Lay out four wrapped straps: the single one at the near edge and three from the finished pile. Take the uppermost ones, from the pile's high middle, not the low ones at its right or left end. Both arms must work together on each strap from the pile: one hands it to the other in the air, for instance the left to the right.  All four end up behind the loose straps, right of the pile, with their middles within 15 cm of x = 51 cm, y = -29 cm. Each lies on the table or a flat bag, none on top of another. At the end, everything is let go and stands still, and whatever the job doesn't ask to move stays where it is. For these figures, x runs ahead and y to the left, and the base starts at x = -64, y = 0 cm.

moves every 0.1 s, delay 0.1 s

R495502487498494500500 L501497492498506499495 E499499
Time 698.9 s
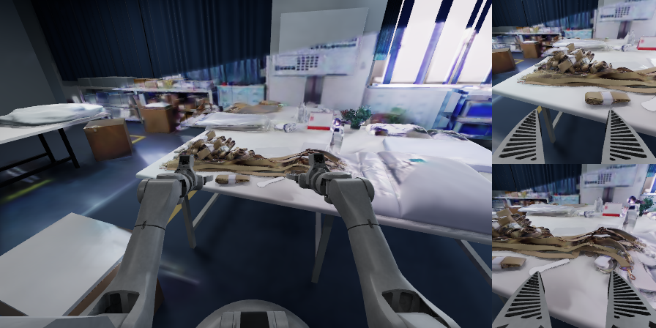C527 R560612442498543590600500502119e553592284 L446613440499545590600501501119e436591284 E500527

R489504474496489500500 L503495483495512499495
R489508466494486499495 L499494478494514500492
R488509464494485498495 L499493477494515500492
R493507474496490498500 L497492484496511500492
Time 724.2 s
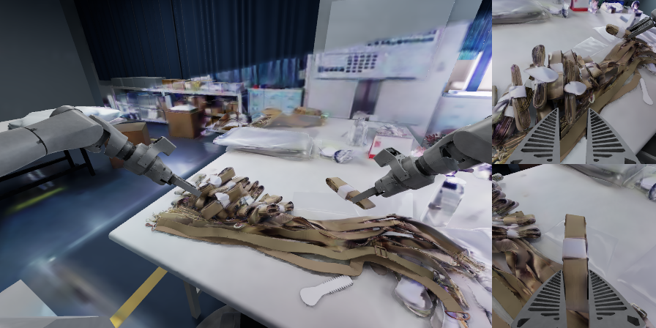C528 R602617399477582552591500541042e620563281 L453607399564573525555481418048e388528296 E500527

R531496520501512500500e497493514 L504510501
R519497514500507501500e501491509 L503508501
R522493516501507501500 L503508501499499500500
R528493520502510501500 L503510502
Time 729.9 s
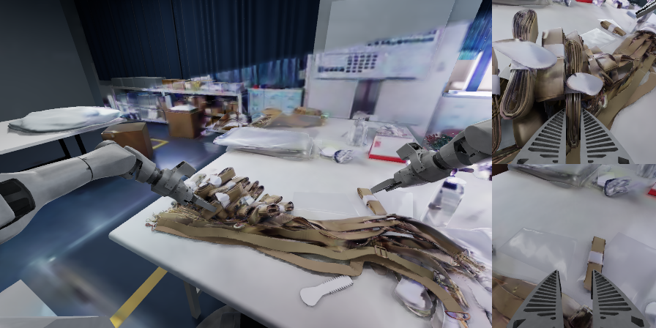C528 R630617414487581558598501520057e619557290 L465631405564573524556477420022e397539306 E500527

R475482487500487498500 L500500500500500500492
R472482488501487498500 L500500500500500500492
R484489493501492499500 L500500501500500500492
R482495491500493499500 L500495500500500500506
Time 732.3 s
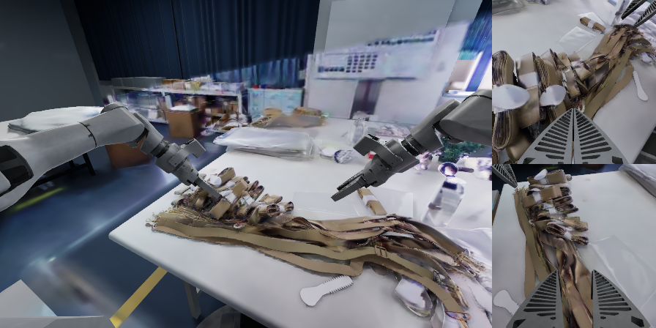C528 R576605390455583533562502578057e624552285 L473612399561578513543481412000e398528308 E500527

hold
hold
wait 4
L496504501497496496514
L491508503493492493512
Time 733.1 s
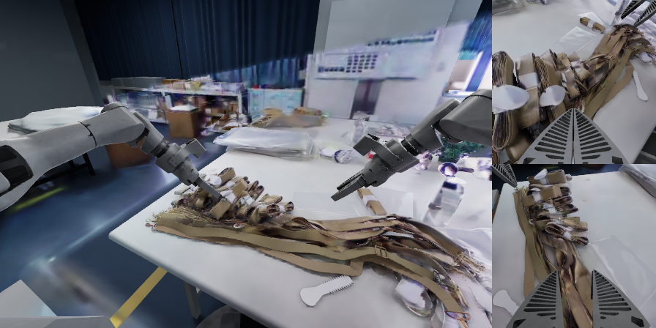C528 R576604390456583534562501579057e624552285 L473611399562578514544481412002e398528308 E500527

L486514505492489490519
L487513505492489488512
L490512502495493493507
L493509502497494493513
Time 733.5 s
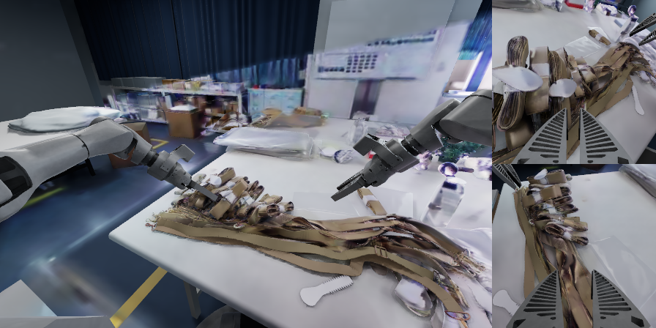C528 R576604390456583534562501579057e624552285 L468615400569571515552466422021e397532307 E500527

L494508503497494492512
L490512503496493493507
L496506501498496495500
L500506501499498497513
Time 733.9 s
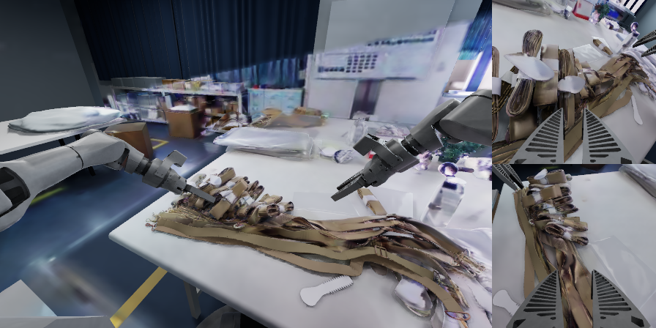C528 R576604390456583534562501579057e624552285 L465618402574564519555458428033e397536306 E500527

L502506502499498497512
L503506503499498497507
L503506502500498497500
L504506503500498497500
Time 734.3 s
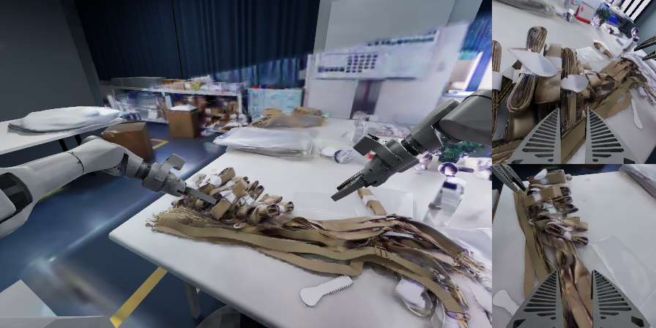C528 R576604390456583534562501579057e624552285 L466620402576562520555455430045e397538306 E500527

L503507502499498498500
L502503501
hold
hold
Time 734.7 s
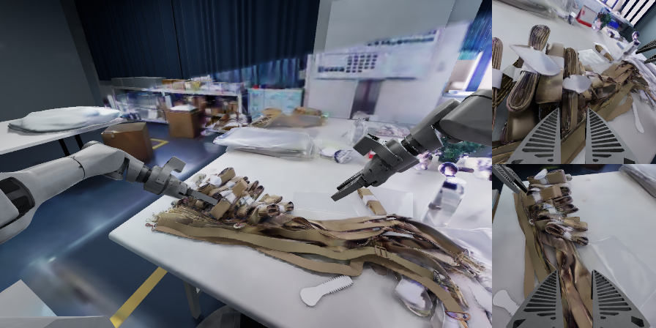C528 R576604390456583534562501579057e624552285 L466622403577560521556453431045e398539306 E500527

hold
L504509500502500499500
L507517500503500499500
L510522499
L513520500502500499500
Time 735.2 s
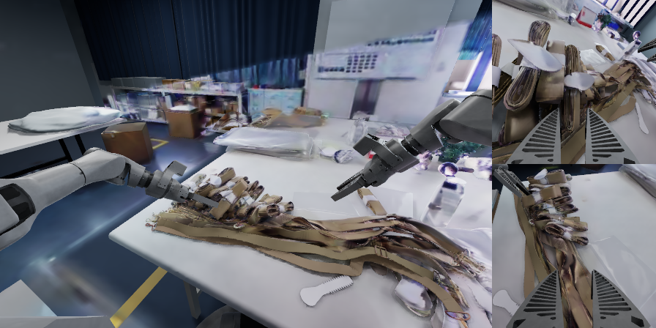C528 R576604390456583534562501579057e624552285 L468626403577559523556455430045e398542306 E500527

L512514502
L510510501
L506504501500500500495
L502502500500500500495
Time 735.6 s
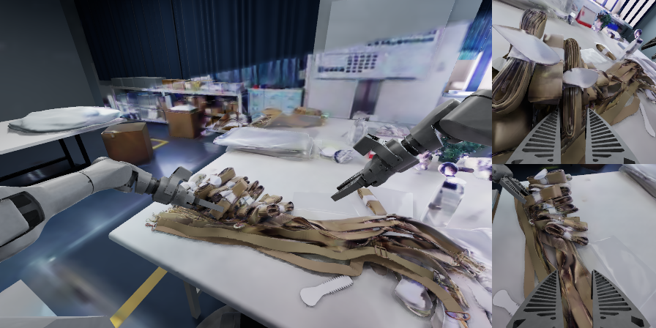C528 R576604390456583534562501579057e624552285 L472631404578558524555455430044e400545306 E500527

L501501500500500500492
L501500500500500500492
L501500500500500500492
L501500499500500500492
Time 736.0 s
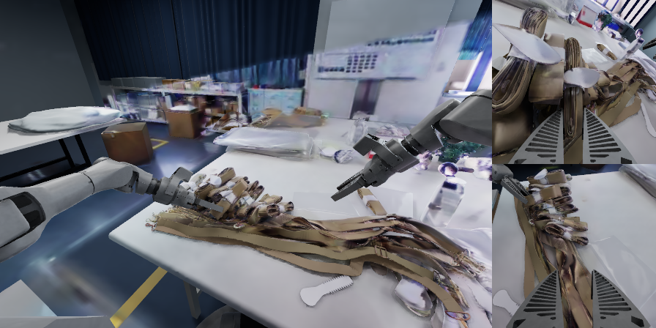C528 R576604390456583534562501579057e624552285 L472632404577559524556456430032e400545306 E500527

L501500499500500500492
L500500500500500500492
L499500500500500500492
L499500500500500500492
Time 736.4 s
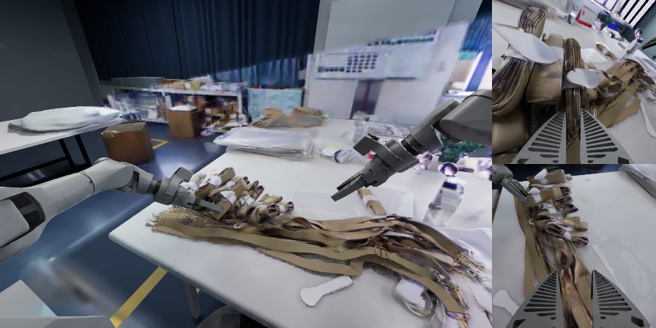C528 R576604390456583534562501579057e624552285 L472632404577558524556455430021e400545306 E500527

L500500501500500500492
L500500501500500500492
L500500500500500500492
L500500500500500500493
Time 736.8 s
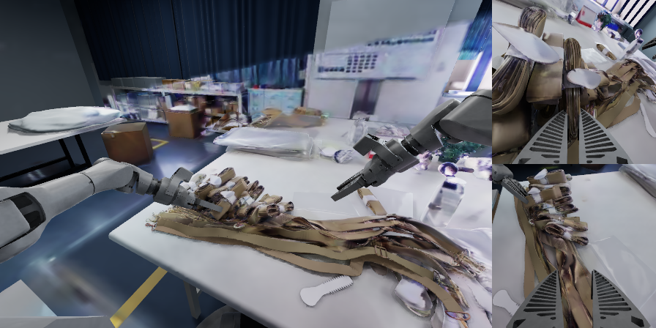C528 R576604390456583534562501579057e624552285 L472632404578558524556455430017e400545306 E500527

L500500500500500500495
L500500500500500500506
L501491499
L501482498
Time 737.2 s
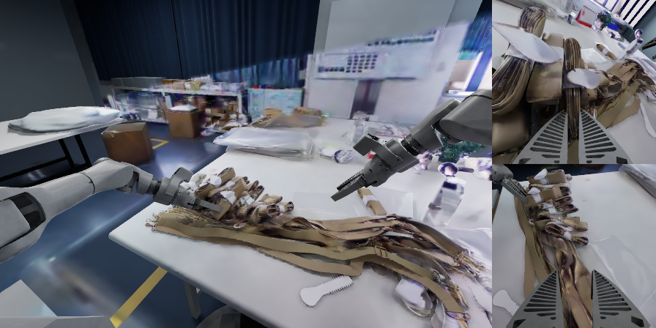C528 R576604390456583534562501579057e624552285 L472631404578558524556455430016e399545306 E500527

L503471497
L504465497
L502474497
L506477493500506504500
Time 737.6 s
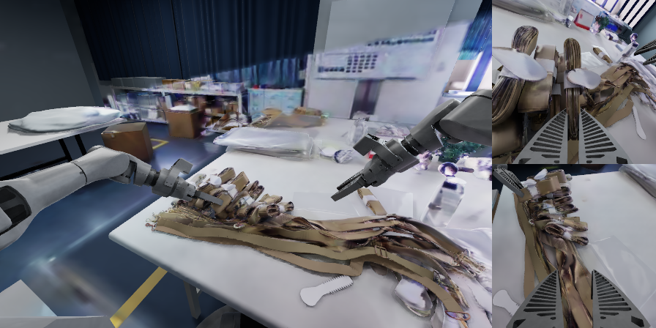C528 R576604390456583534562501579057e624552285 L474621402578558524555455430016e396541304 E500527

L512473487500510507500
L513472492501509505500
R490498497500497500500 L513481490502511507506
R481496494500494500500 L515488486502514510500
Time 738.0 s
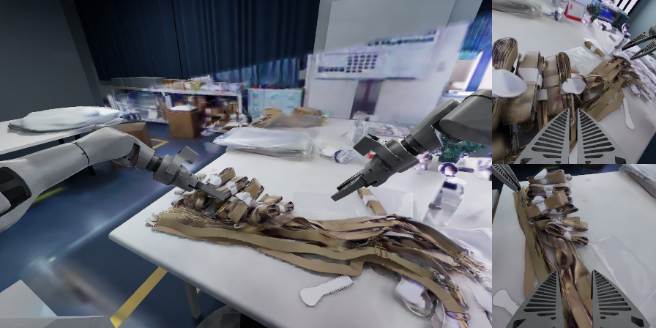C528 R575604390455583533561501579057e624552285 L477613398575564515550459424010e397535306 E500527

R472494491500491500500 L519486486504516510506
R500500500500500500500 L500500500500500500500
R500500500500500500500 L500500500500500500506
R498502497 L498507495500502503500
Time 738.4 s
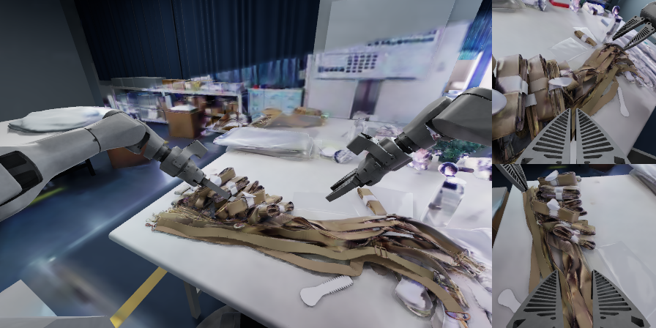C528 R570603388454583531557501582057e623552286 L480611394571570508544464418006e399531309 E500527

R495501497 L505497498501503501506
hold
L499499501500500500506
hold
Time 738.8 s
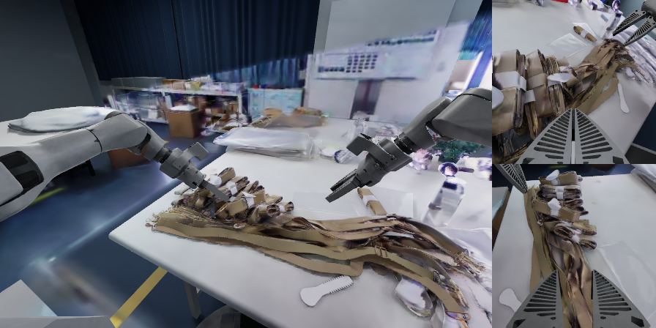C528 R570604388454583530556501583057e623552286 L481611393570571506543464417001e400531310 E500527

L500500501500500500506
hold
hold
hold
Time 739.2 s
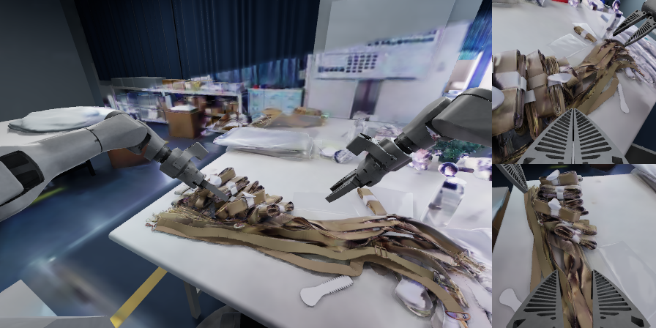C528 R569604388454583530556501583057e623552286 L481611393570571506543464417000e400530310 E500527

hold
L503503507498497505517
L506507514496494509517
L509505516496493509528
L509504514496494508519
L507504511497495507509
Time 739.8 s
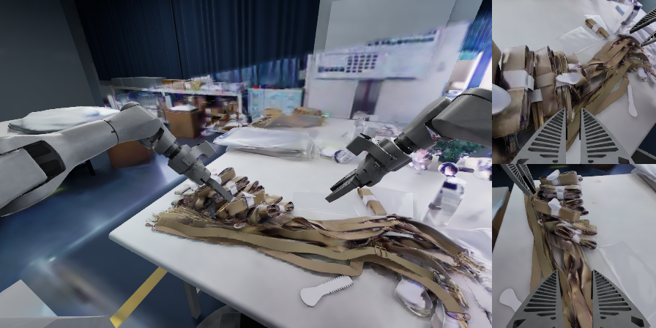C528 R569604388454583530556501583057e623552286 L483614398562578508553466422027e406528315 E500527

L506502510498496505500
L504502507498497504508
L503502506498497503508
L503502506498498503500
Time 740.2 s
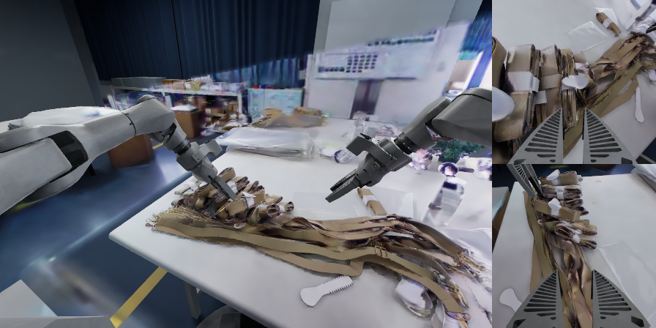C528 R569604388454583530556501583057e623552286 L485615402556582508559467426037e414526320 E500527

L503503506498498504500e517488508
L504501505498498503500
L504497506499498502500
L503498502
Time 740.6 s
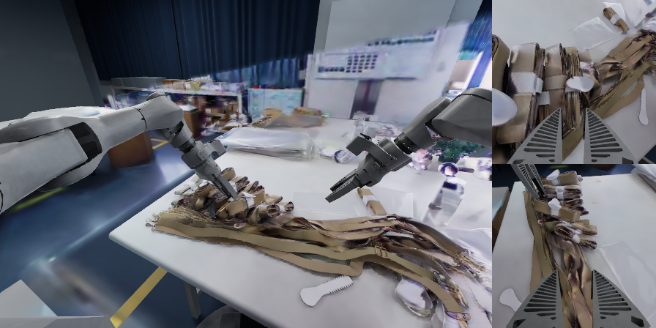C528 R569604388454583530556501583057e623552286 L485616404552585507563468429039e419523323 E500527

hold
hold
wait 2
L502509500499499500500
L505518500498499499500
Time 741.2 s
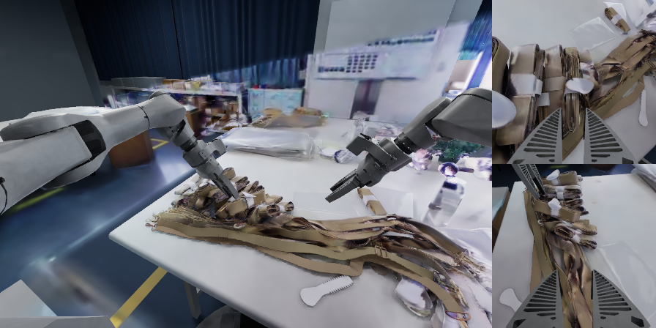C528 R569604388454583530556501583057e623552286 L486616405551586507564468430039e421522324 E500527

L508523499
L509522498498501499500
L506515498
L506510499
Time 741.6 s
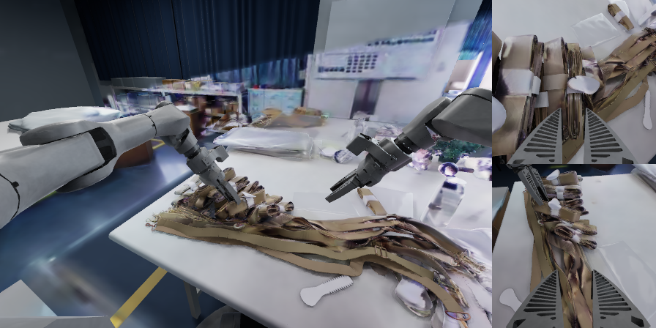C528 R569604388454583530556501583057e623552286 L488623405552585506564466431039e425525325 E500527

L506510499
L504507499500500500492
L501504499500500500492
L501501499499500500484
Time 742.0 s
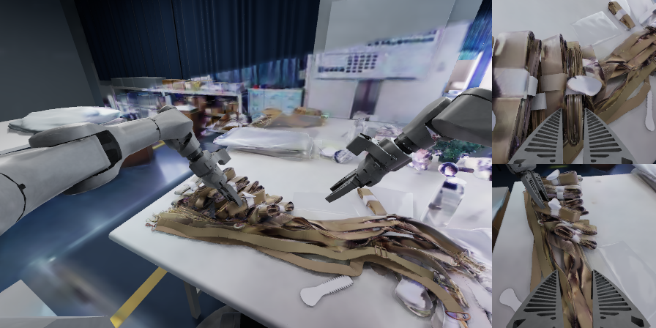C528 R569604388454583530556501583058e623552286 L489626405552585506564466431033e427526326 E500527

L501502499499500500484
L501500500500500500485
L500500500501500500487
L499501500500500500488
